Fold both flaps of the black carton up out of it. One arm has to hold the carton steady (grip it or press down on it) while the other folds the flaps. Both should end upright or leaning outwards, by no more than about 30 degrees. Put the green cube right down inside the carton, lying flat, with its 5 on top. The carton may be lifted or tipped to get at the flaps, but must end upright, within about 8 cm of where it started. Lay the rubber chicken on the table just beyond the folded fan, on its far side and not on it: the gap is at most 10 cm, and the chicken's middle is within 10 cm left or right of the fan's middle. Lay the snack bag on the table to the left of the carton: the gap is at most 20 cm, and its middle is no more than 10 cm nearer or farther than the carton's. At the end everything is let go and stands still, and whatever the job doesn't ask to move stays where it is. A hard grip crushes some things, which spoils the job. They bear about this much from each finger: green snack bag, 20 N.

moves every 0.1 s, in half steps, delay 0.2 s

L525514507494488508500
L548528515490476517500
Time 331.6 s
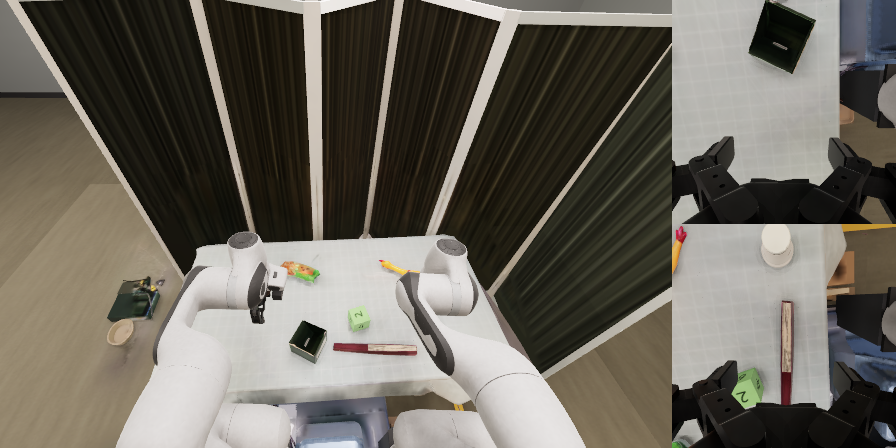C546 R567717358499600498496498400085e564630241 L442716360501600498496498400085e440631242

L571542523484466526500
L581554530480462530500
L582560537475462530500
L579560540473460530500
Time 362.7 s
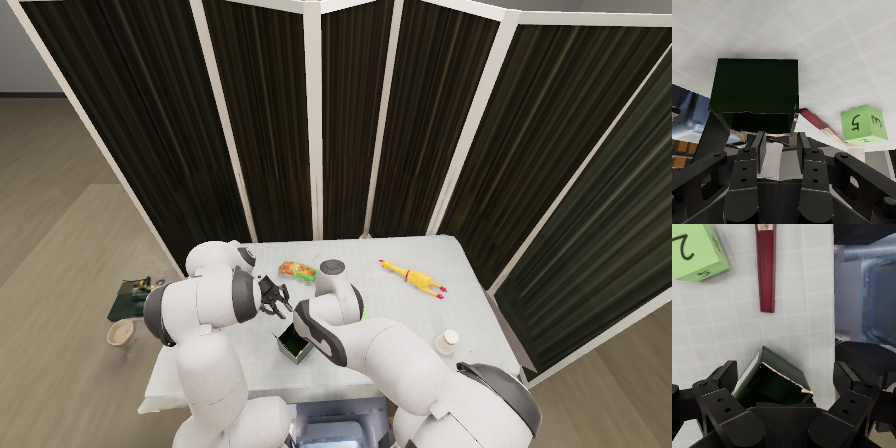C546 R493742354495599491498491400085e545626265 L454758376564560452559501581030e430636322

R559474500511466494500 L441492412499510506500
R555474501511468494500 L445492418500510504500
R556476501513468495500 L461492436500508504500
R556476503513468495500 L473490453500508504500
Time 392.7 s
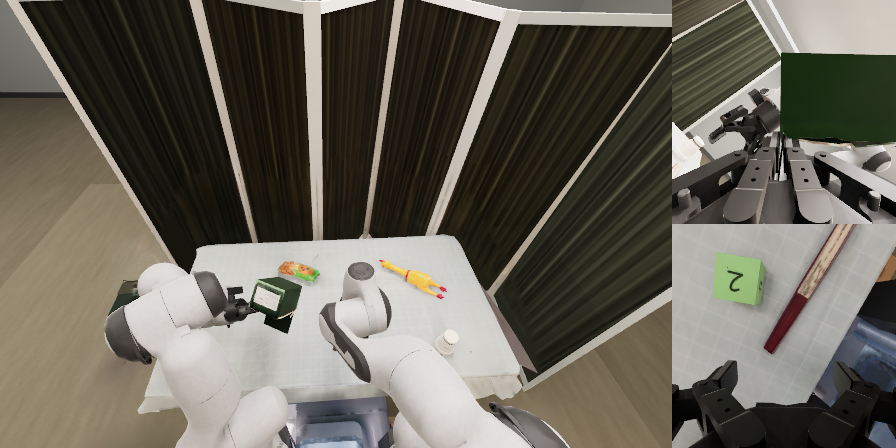C546 R514739356499600500547500412085e550627253 L449713363591459494463426443004e414638318

L486384498492506512496
L491422491493504510496
L495464487
L497494492
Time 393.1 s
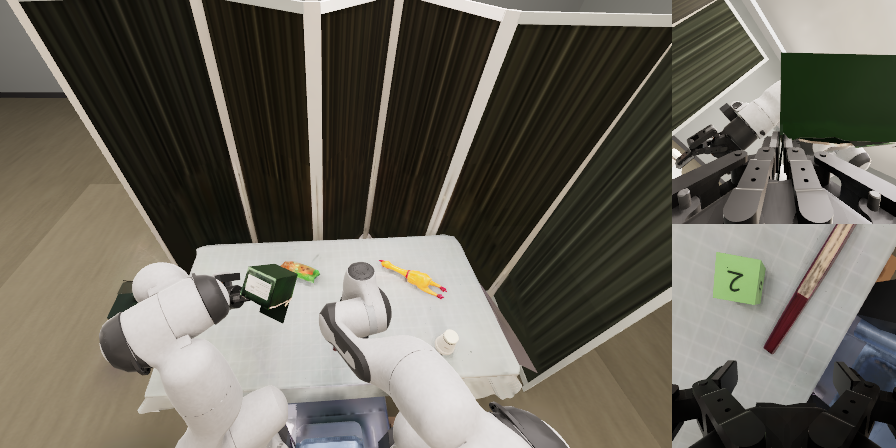C546 R514739356499600500547500412085e550627253 L447696364590459488460429442004e418634312

L496510498494500493496
L495512502494500493496
L491510505495500496496
L491508505
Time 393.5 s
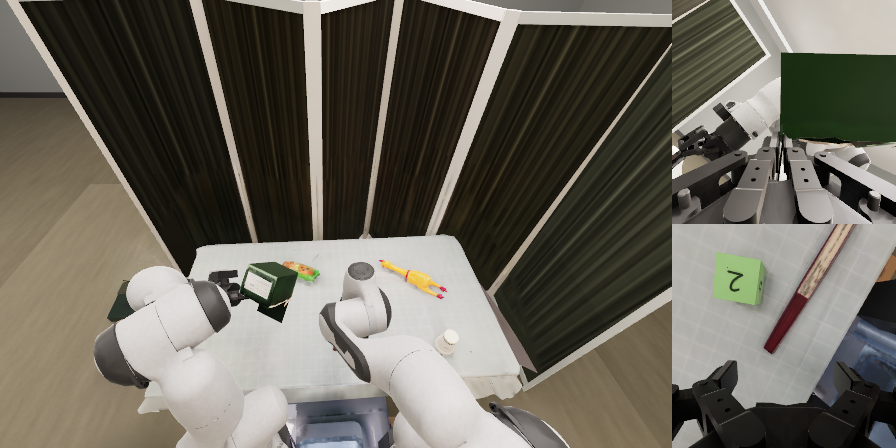C546 R514739356499600500547500412085e550627253 L447692362591460488461428443004e420631306

L491502505
L492498503
L495494502
L495494502
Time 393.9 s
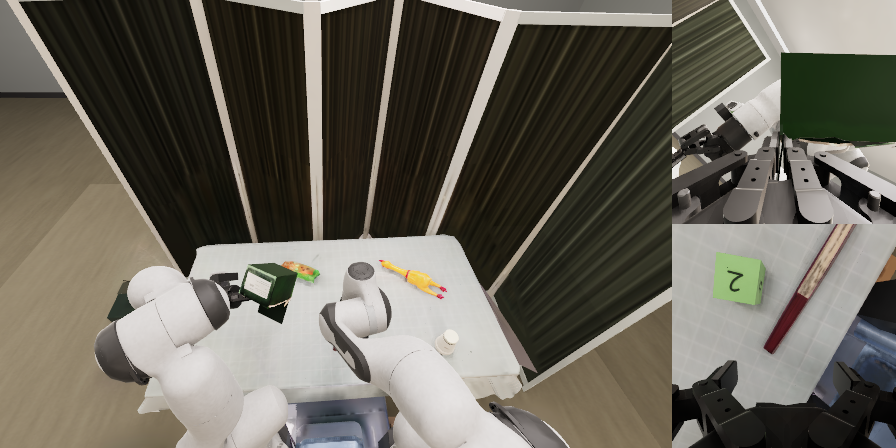C546 R514739356499600500547500412085e550627253 L447694363590459490460427444004e419631308

L497494501
hold
hold
hold
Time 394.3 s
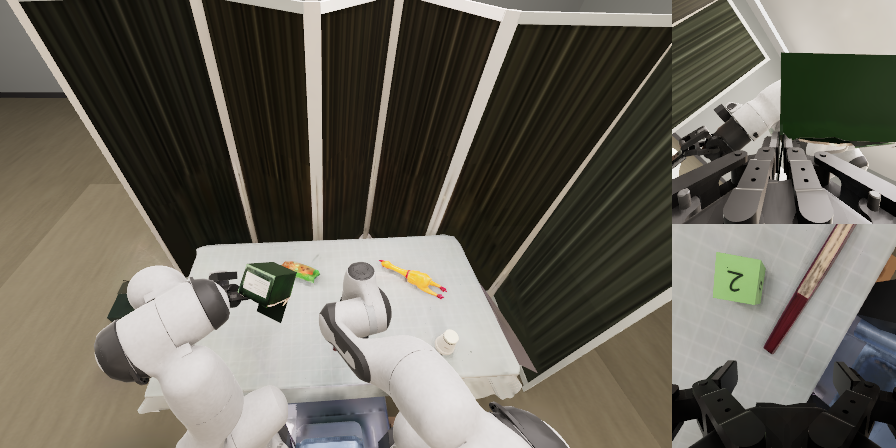C546 R514739356499600500547500412085e550627253 L446693363590459489460428444004e419632308

hold
L501532498493500506496
L503562499487500509496
L503592499482500516496
L502588495483502514496
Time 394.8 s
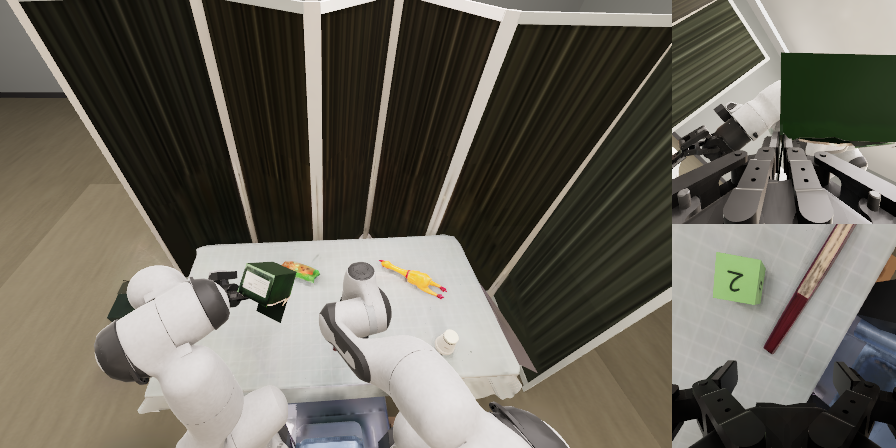C546 R514739356499600500547500412085e550627253 L446695364591460490461426445004e418632309

L502592490497502503496
L504596486511504494496
L504606486523504488496
L504594491523504488496
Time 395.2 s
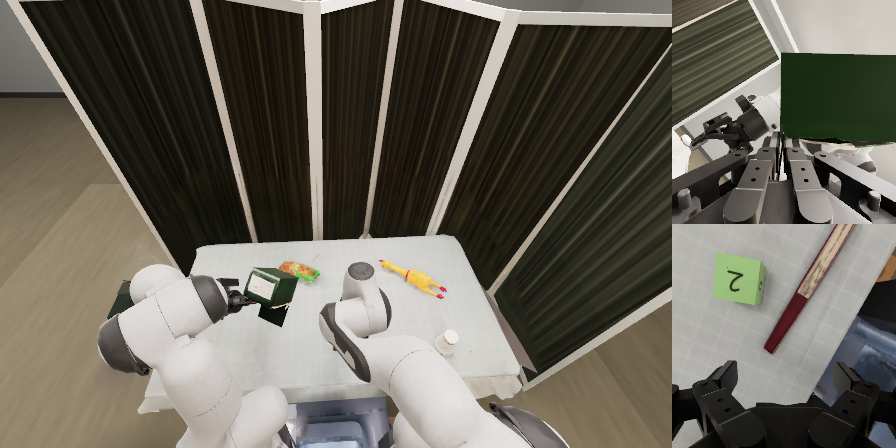C546 R514739356499600500547500412085e550627253 L446706364592461494463422449004e415637315

L502518495530506483496
L501438494539506476496
L500374491524506491496
L501342492503506512496
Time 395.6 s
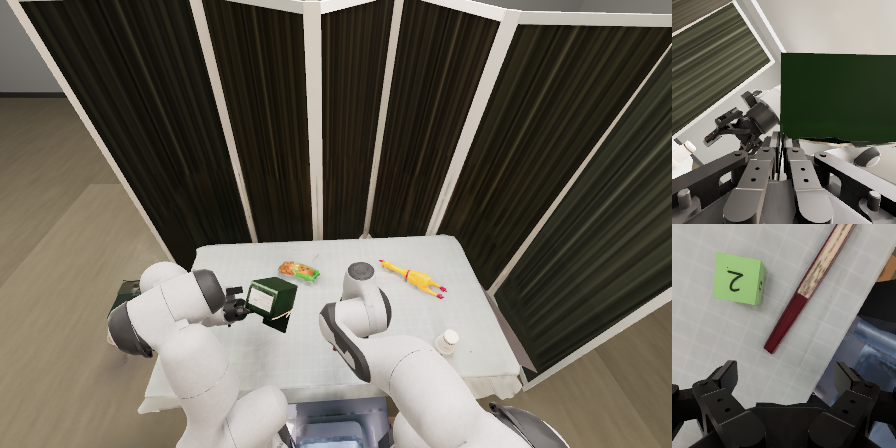C546 R514739356499600500547500412085e550627253 L446713364587452490456433441004e411642321

L507388490482502529496
L513440482469498539496
L518494475461494542496
L521530477456492539496
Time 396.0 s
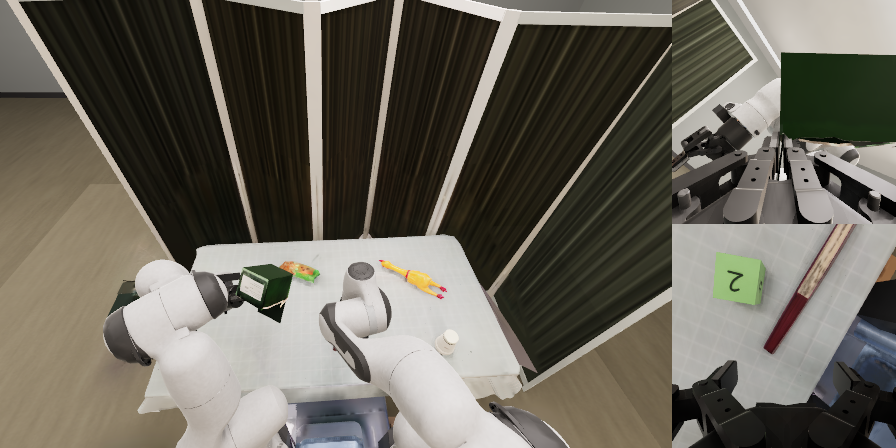C546 R514739356499600500547500412085e550627253 L445697365588455485454431444004e415637316

L522544479455492537496
L522548479457494537496
L521546477457496537496
L520542472458498540496
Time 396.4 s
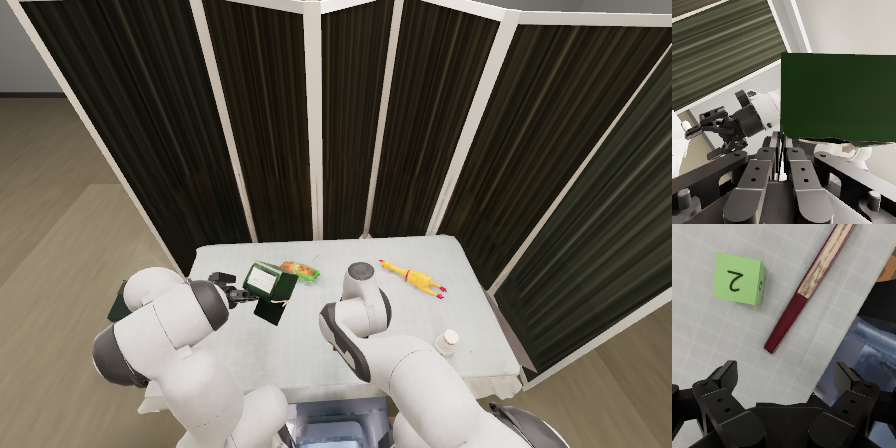C546 R514739356499600500547500412085e550627253 L445700364595470495470413461004e420631306

L519542469457500542496
L518542466459502543496
L518542466459502543496
L519544467459502543496
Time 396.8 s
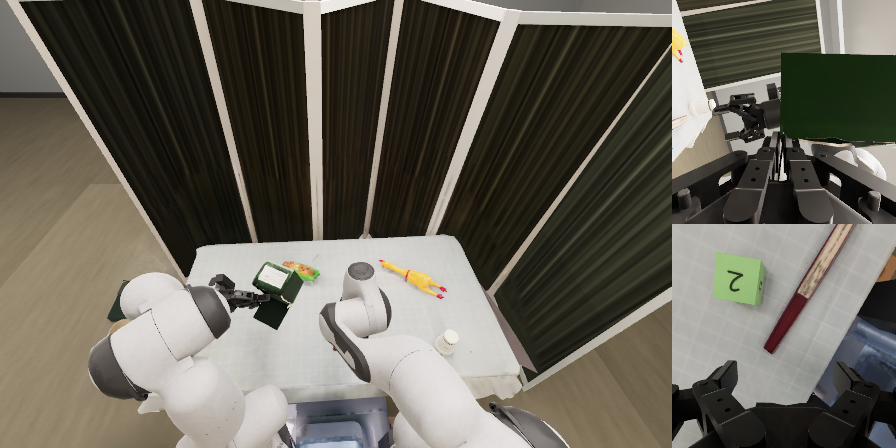C546 R514739356499600500547500412085e550627253 L446707364599487502488402487004e423628300

L519548467459504543496
L521550468459504543496
L521552468459504543496
L521554468459504543496
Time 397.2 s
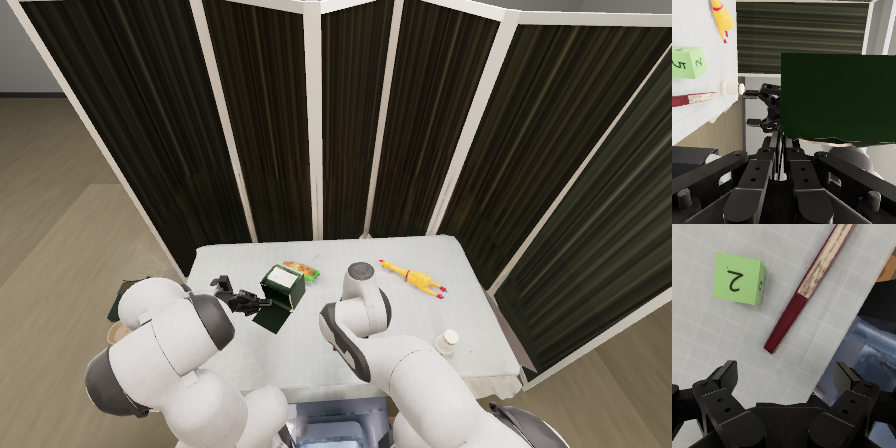C546 R514739356499600500547500412085e550627253 L446714363600505502505401510004e427626294

L519556467459504543496
L519556469459506543496
L517558468459506543496
L514558469458506545496
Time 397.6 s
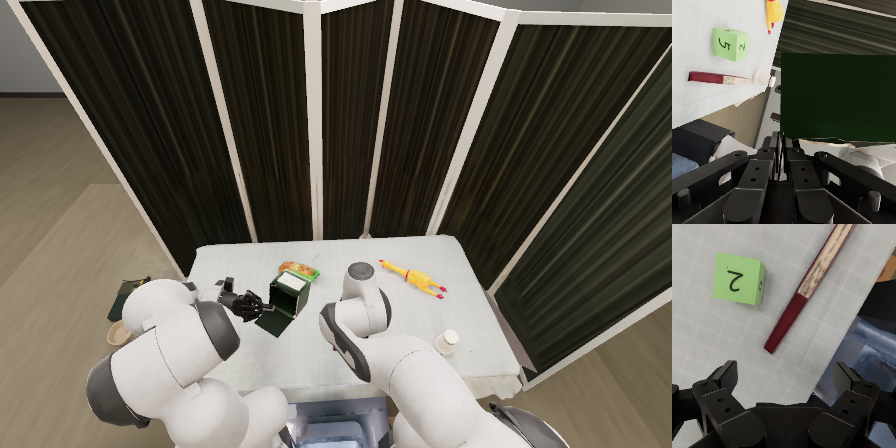C546 R514739356499600500547500412085e550627253 L448721361597522497522408533004e430624291

L512562468460506545496
L512562468460506544496
L510564469460504544496
L508564468460504544496
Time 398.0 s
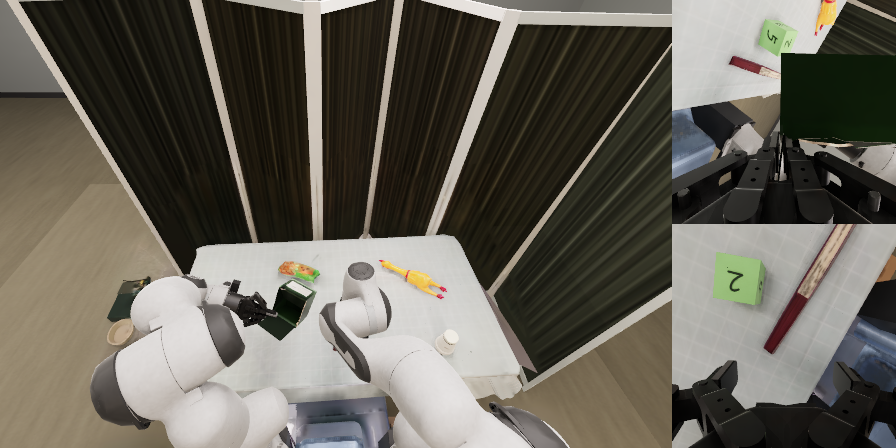C546 R514739356499600500547500412085e550627253 L449730360592538488538424553004e432624291

L507566470459506543496
L505568469459506543496
L503570473459506541496
L503574475459508541496
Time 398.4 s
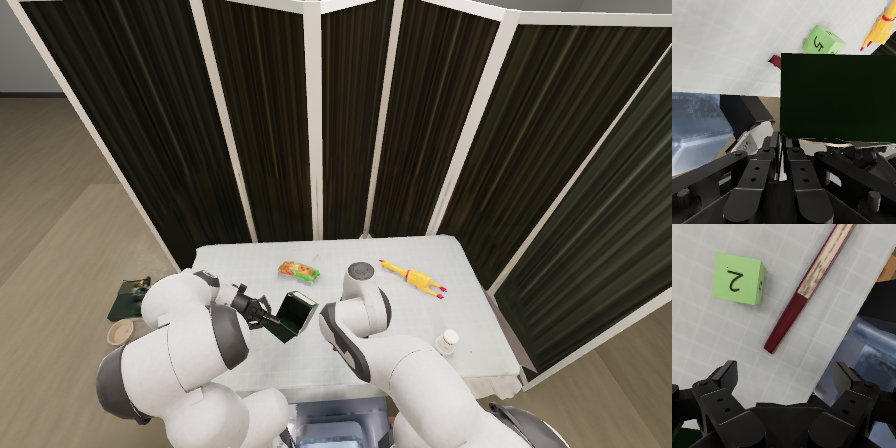C546 R514739356499600500547500412085e550627253 L450737358585549479549444567004e433624292

L499576478458508538496
L497576481458508538496
L495576487457508537496
L495576491458508538496
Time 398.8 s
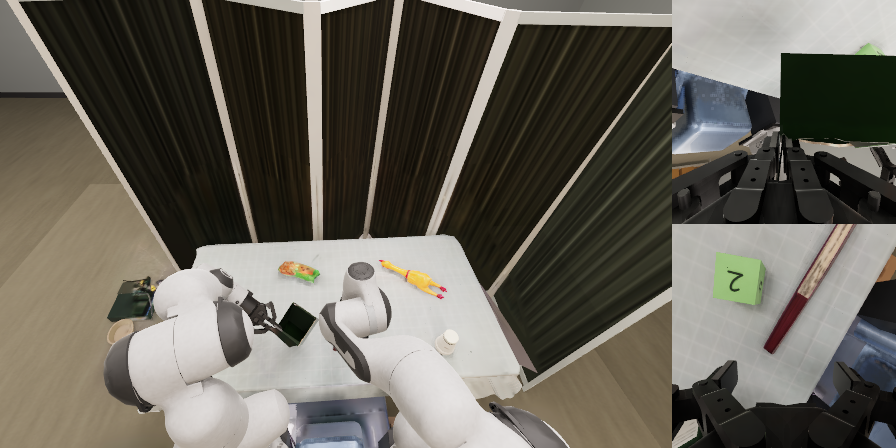C546 R514739356499600500547500412085e550627253 L452745354575557466557470577004e434625296

L495578496468508532496
L494576499479508521496
L492570499489508515496
L489554500493508510496
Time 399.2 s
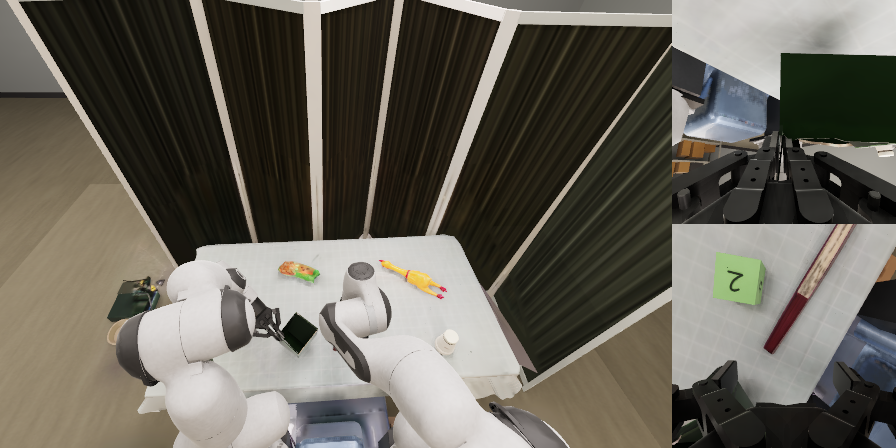C546 R514739356499600500547500412085e550627253 L452755352565560454560496580004e432628304

L487544499498508510496
L488536501500508509496
L490532502503510508496
L491530500504510506496
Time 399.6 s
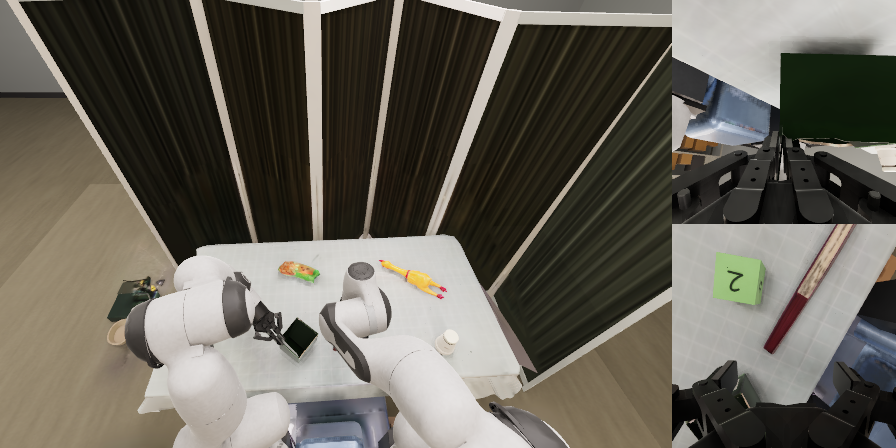C546 R514739356499600500547500412085e550627253 L452763352564559451560502580004e430631312

L491532500504510506496
L491536500504510506496
L492542499504510506496
L492542499504510506496
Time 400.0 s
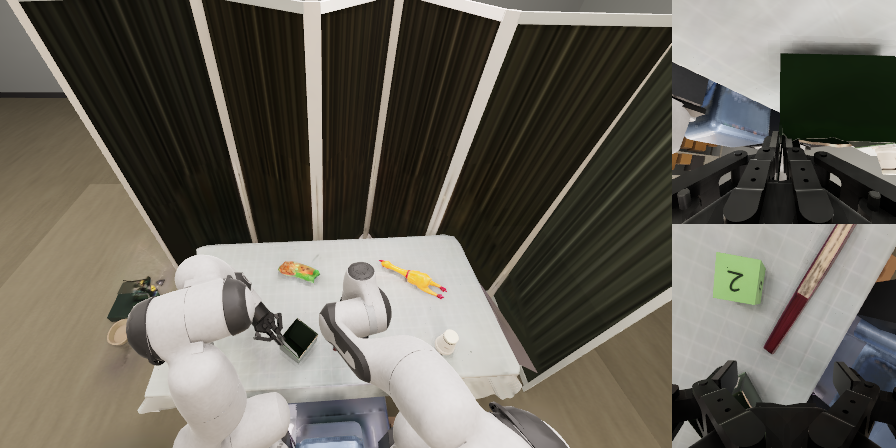C546 R514739356499600500547500412085e550627253 L452764352564559451560502580004e430631313

L491542496504510506496
L492540494504510506496
L493538492504510506496
L493538492504510506496
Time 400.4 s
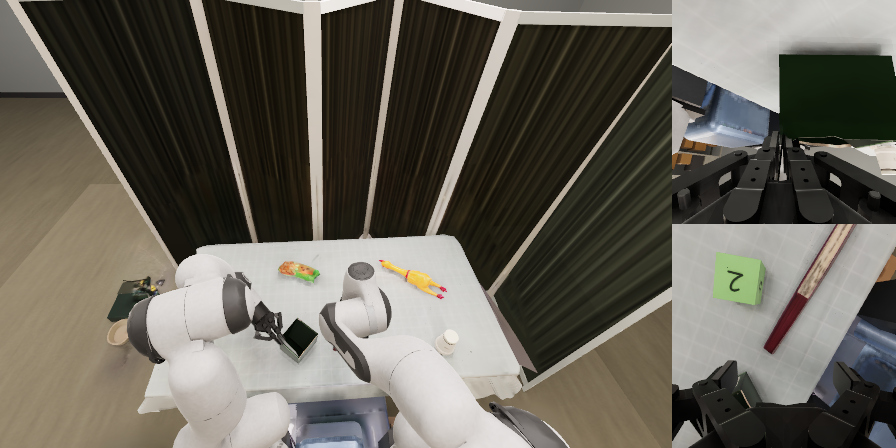C546 R514739356499600500547500412085e550627253 L452764353564559451560502580004e429632314

L493538492504510506496
L493538492504510506496
L493538492504510506496
L493538490504510506496
L497522497504510506496
L502506501504510506496
L502506501504510506515
L500506500504510506515
L498506499504508506515
L496508500504508506505
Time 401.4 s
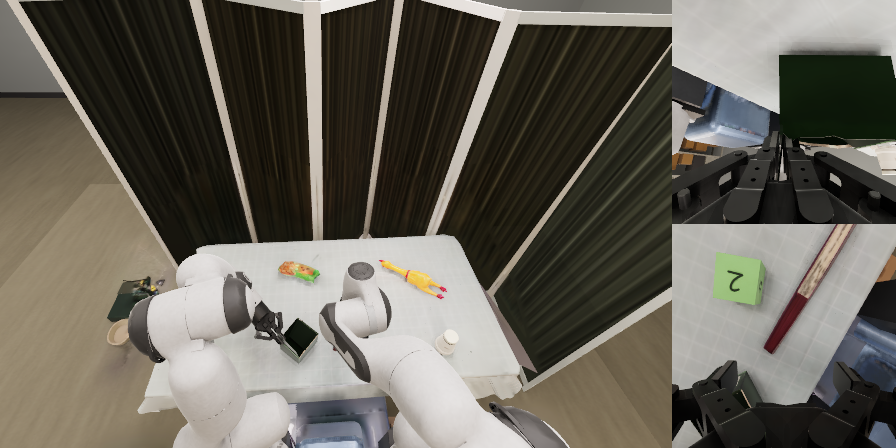C546 R514739356499600500547500412085e550627253 L453764353563559450561502580015e429632314

L494508499504506506500
L494508499504506506500
L494506499504506506500
L496504498502506505500
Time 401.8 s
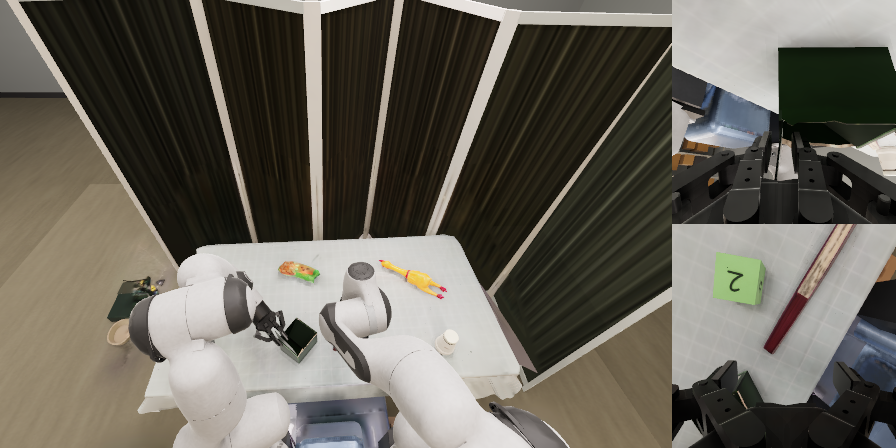C546 R514739356499600500547500412085e550627253 L453765354563560450561503579020e430632314

hold
hold
hold
hold
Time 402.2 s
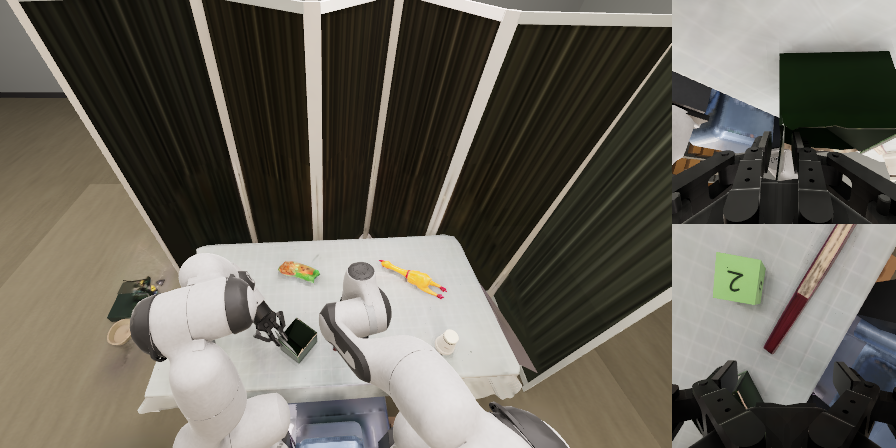C546 R514739356499600500547500412085e550627253 L452766353560561448563503577020e430632314

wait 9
L500506496
L502512496
L502518495500498500500
L505522494
L505524494498496499500
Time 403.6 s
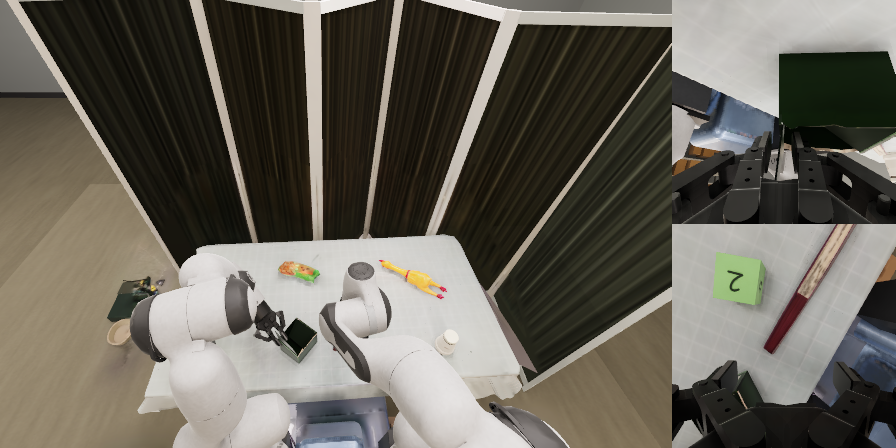C546 R514739356499600500547500412085e550627253 L452765354560562449563503577020e430632314

L507522494
L507520494
L508518497
L507518499
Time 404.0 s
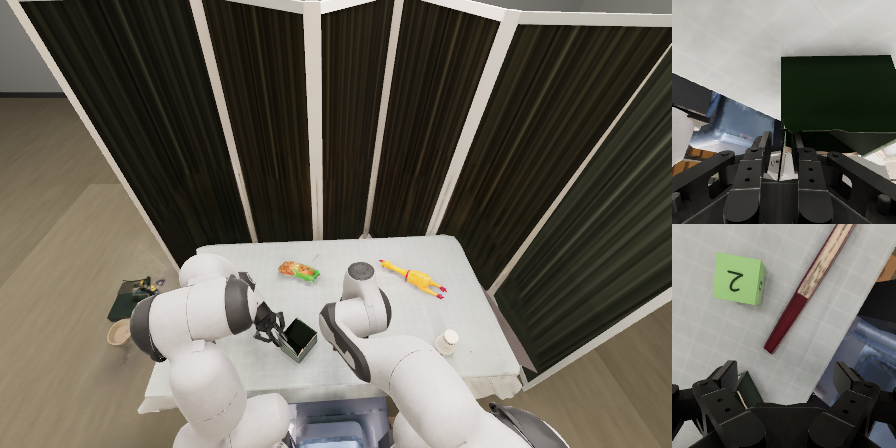C546 R514739356499600500547500412085e550627253 L452766353559562449563504578020e430632314

L507516499499498497480
L507516499499498497480
L507514499499498497482
L506512501
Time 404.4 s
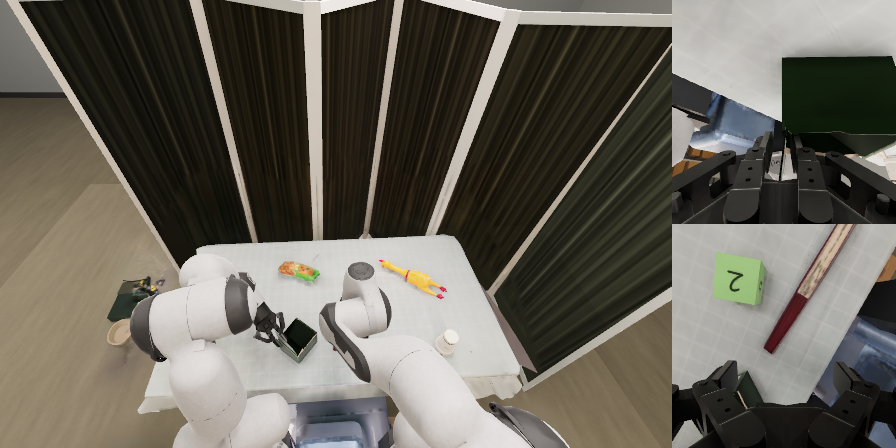C546 R514739356499600500547500412085e550627253 L452767353559562449563504578005e430632314

L506512501
L506512501
L506512501
L506512501
L506512501
L506512501
L506512501
L506512501
L506512501
L506512501
L506512501
L506512501
L506512501
L506512501
L506512501
L506512501
R500504500499496497500e498498505 L506512501
R502514501497486492500e495496520 L506512501
R502530501493468486500e491490544 L506512501
R501548503488448479500e488486574 L506512501
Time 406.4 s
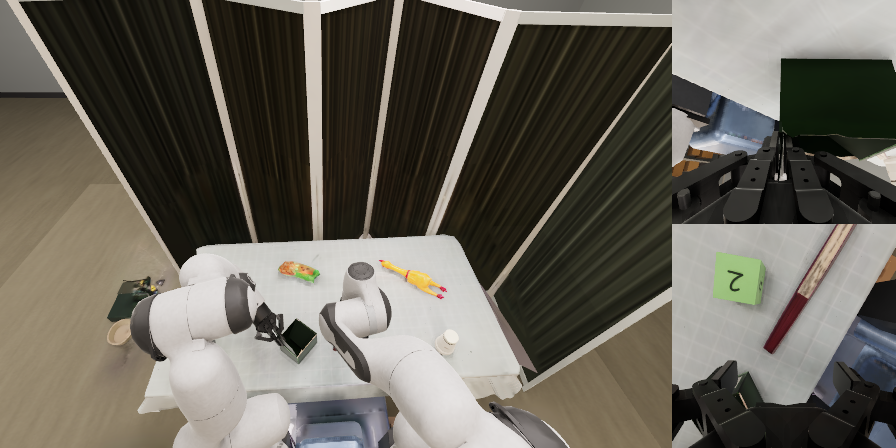C546 R514739356500600500548500412085e550627253 L452767353559562449563504578005e430632314

R493568506479428473500e491480612 L506512501
R479580508472412474500e496476650 L506512501
R454586514465398480500e508478681 L506512501
R429584521461388489500e522482703 L506512501
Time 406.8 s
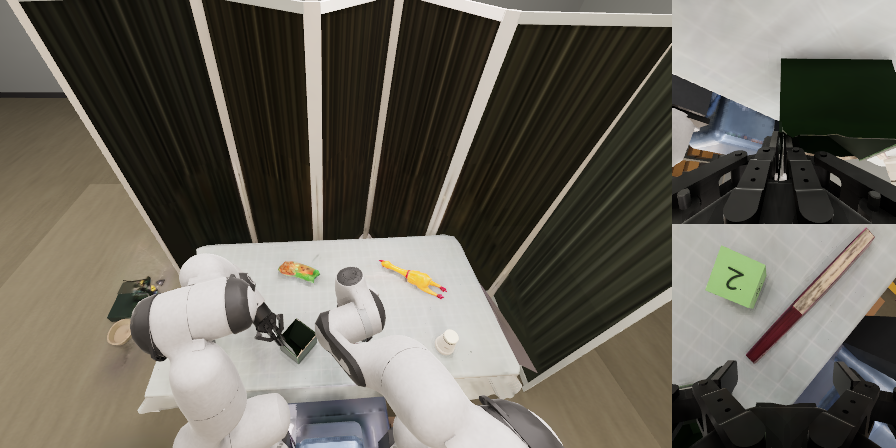C546 R517745354517599498573487433085e548627259 L452767353559562449563504578005e430632314

R407576526459382499500e536492716 L506512501
R387564530459378508500e553504717 L506512501
R371550534464378517500e566518712 L506512501
R361534536470382524500e576530701 L506512501
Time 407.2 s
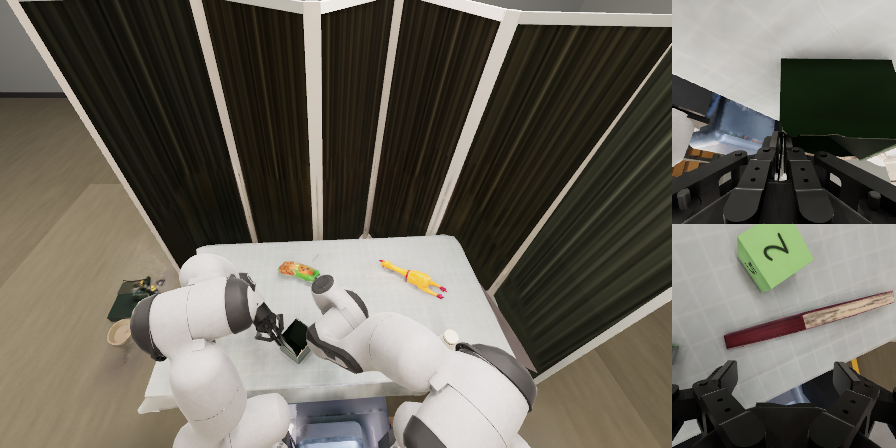C546 R510755355529596497595470490085e549625279 L452767353559562449563504578005e430632314

R352512541476388529500e585540686 L506512501
R351488547482398534500e595546668 L506512501
R362470552488412536500e595550649 L506512501
R380464551492428536500e590552626 L506512501
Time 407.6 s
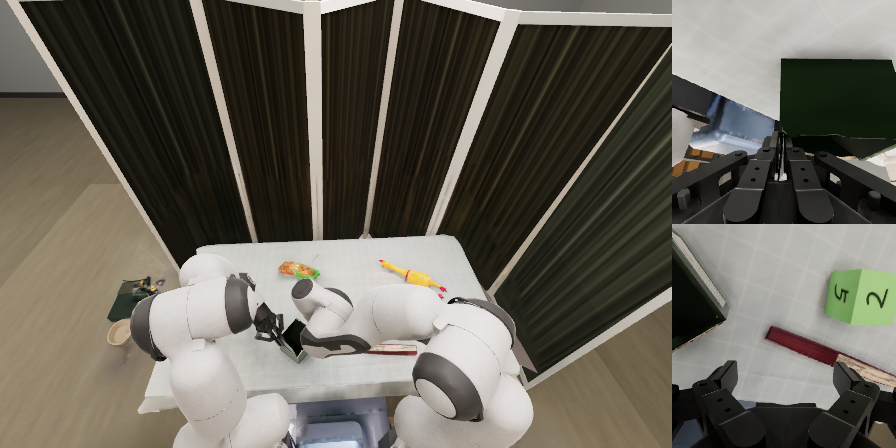C546 R493758359525597503583477550085e556627299 L452767353559562449563504578005e430632314

R402462546495446531500e580548604 L506512501
R429470536496464524500e564542582 L506512501
R454482525496480518500e547532561 L506512501
R470490517496492514500 L506512501
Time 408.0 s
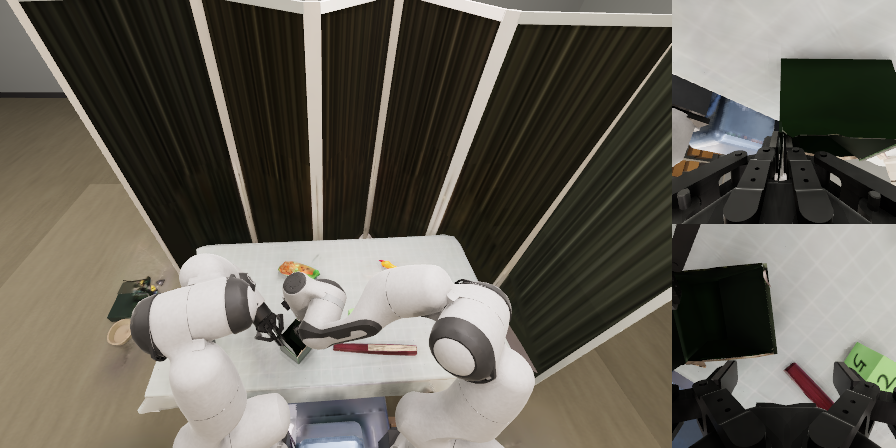C546 R480753365512599508564486576085e564631311 L452767353559562449563504578005e430632314

R481494513496498509500 L506512501
R484494515497498507500 L506512501
R484494515499500508500 L506512501
R484494515499500508500 L506512501
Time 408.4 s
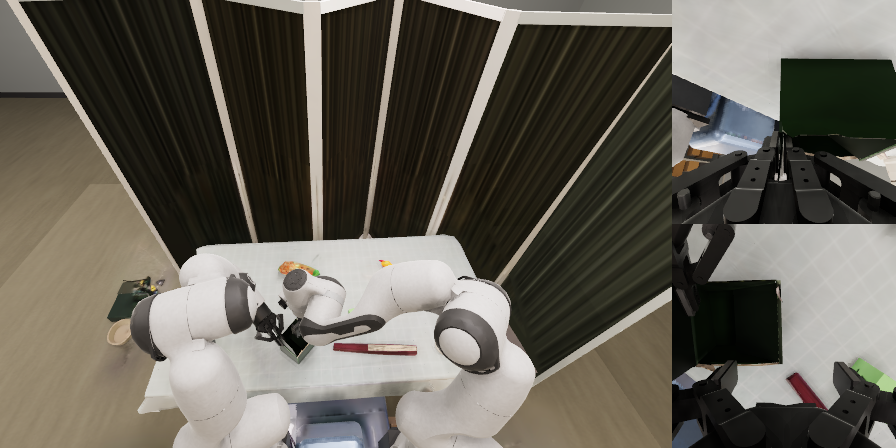C546 R478753365509599508562488578085e566632314 L452767353559562449563504578005e430632314

R486496511497502507500 L506512501
R489500506495502506500 L506512501
R493502501496502505500 L506512501
R497504497 L506512501
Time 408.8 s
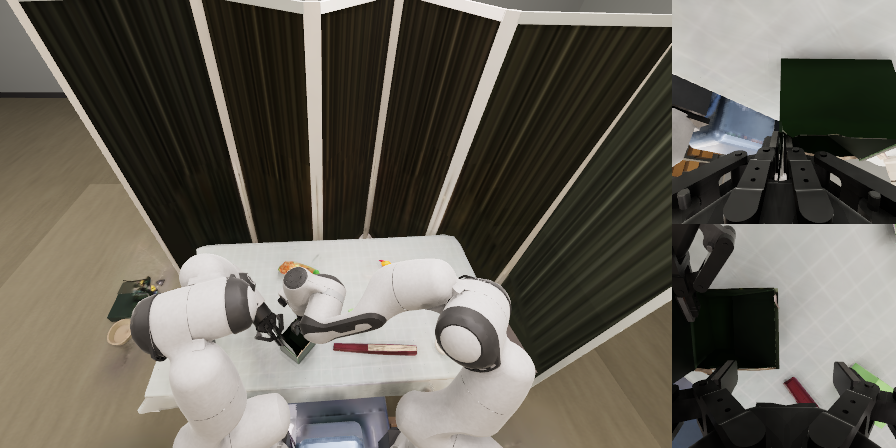C546 R477752367507599508561489578085e567633316 L452767353559562449563504578005e430632314

R500502496 L506512501
R502500495 L506512501
R503498497 L506512501
R503498499 L506512501
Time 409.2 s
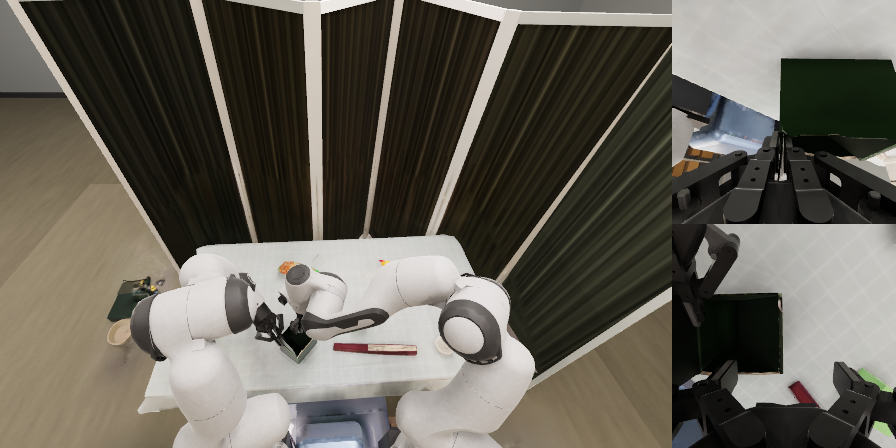C546 R476752367504600506561493579085e569635319 L452767353559562449563504578005e430632314

R504498502 L506512501
R504498502 L506512501
R504498502 L506512501
R503498503 L506512501
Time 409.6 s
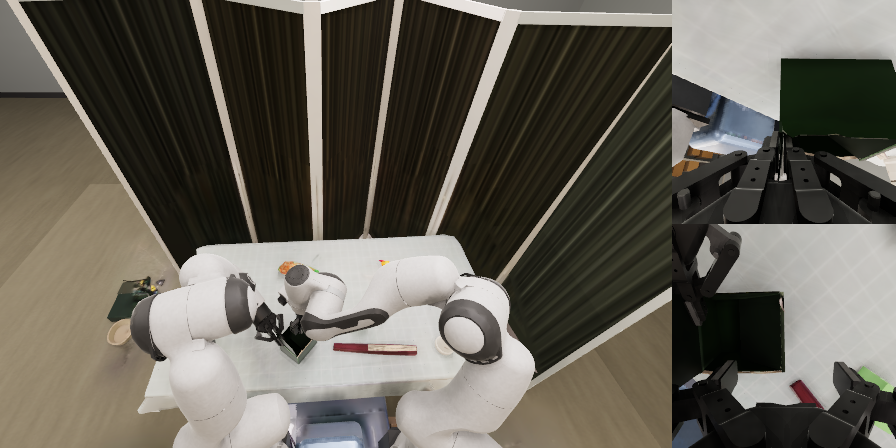C546 R476752366505600506562493578085e569635319 L452767353559562449563504578005e430632314

R503498503 L506512501
R503498503 L506512501
R503498503 L506512501
R503498503 L506512501
L506512501
L506512501
L506512501
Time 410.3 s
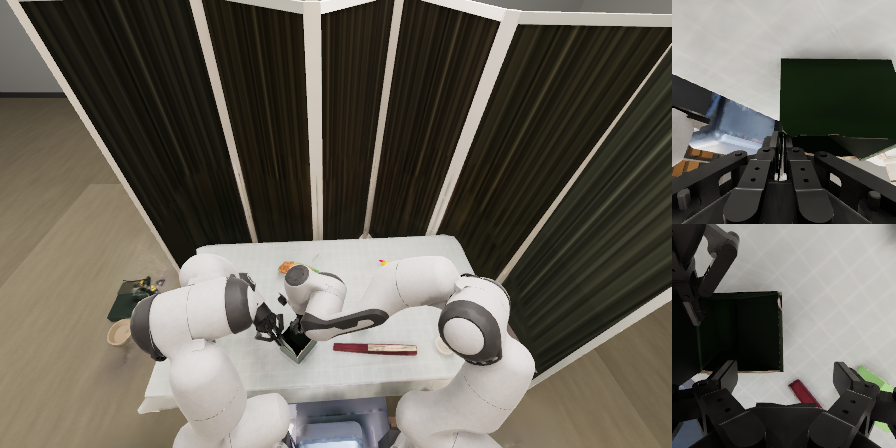C546 R476752367506600507562491578085e569635318 L452767353559562449563504578005e430632314

L506512501
R499504497 L506512501
R499504497 L506512501
R499504497 L506512501
